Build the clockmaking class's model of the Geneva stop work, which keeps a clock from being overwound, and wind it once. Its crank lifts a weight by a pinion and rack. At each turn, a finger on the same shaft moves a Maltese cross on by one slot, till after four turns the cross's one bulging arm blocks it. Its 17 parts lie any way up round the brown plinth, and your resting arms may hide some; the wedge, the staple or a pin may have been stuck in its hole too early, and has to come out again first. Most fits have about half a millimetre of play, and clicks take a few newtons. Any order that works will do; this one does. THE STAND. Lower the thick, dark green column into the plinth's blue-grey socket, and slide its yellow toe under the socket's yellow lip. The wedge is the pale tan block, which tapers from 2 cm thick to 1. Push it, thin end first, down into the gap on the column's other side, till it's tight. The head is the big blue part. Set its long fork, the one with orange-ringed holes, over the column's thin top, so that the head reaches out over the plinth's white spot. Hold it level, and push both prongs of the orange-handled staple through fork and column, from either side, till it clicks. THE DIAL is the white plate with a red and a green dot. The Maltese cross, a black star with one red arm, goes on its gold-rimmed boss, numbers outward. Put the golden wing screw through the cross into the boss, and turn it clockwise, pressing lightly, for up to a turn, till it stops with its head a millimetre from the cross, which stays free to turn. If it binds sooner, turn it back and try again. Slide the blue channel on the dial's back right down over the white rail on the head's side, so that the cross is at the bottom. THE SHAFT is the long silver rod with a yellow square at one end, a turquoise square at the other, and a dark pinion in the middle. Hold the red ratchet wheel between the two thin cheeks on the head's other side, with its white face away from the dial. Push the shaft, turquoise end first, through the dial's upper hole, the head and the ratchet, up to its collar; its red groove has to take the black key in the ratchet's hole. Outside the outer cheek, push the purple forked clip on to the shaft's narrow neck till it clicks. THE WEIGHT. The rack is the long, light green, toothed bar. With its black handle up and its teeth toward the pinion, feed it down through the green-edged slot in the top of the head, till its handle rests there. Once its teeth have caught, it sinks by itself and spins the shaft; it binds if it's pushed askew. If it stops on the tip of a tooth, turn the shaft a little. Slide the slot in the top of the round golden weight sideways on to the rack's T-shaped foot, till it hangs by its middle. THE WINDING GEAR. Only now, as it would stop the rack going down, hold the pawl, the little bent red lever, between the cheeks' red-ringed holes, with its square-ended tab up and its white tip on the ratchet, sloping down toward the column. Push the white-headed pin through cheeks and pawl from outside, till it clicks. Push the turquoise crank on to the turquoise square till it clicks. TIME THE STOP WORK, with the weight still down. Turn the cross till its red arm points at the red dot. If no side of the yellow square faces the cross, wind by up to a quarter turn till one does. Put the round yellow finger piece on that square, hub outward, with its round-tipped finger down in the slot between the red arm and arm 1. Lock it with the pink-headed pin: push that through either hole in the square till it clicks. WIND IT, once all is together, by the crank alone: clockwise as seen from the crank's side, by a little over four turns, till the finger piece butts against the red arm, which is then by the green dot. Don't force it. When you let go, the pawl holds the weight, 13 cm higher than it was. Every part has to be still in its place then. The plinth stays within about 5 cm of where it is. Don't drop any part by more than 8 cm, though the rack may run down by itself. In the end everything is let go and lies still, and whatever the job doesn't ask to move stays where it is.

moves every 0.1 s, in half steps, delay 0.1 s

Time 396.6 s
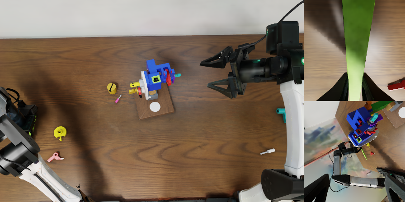C568 R538645327418553519539578450069 L382728299504596471600497503016

L536380541516508529490
L561374553519512539490
L598378554525512549490
L615388546527510555490
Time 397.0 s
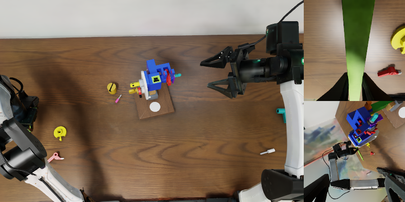C568 R538645327418553519539578450069 L389715304491597476600508497016

L623398536534506557490
L622404532541504557490
L620402526552500553490
L616398524559498550490
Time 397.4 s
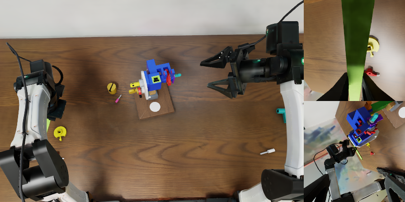C568 R538645327418553519539578450069 L412702312464593495593535488016

L611392523567496541490
L609388522572496534490
L605382518576496523490
L604378516578496516490
